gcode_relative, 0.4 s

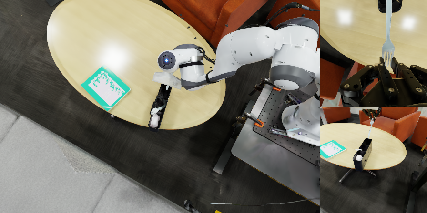R 639 37 244, 6 -39 -92, 98 17 -1, 21. Camera 421 570 1487, 13 -24 -96, -87 -50 0

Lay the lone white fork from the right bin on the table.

G91 G1 X-33.7 Y-7.4 Z-27.0 A16.6 B3.1 C0.6 S0.0
